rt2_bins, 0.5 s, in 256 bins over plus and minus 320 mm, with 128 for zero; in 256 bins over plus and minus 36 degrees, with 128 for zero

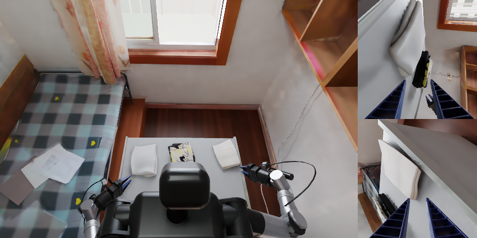R 353 -424 74, 58 38 -72, -61 -39 -69, 30. L 297 294 84, 77 -56 -31, 30 -11 95, 46. Camera -118 -3 1355, 56 -1 -83, -1 -100 1

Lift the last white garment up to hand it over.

0 128 128 128 128 128 128 177 128 128 128 128 128 128 144
